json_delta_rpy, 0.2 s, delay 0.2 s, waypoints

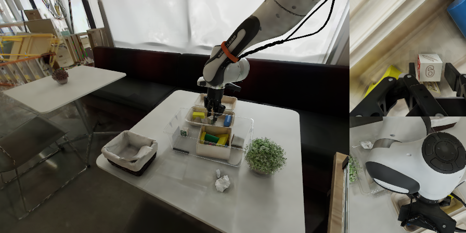R 608 -178 36, 3 8 -100, -92 40 0, 46. Camera 270 473 542, 56 -61 -56, -77 -64 -7

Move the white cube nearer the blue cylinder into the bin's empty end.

{"arm": {"position": {"x": 3.5, "y": 0.4, "z": -9.0}, "rotation": {"roll": 0.1, "pitch": 0.0, "yaw": 0.2}, "grip": 0.51}}
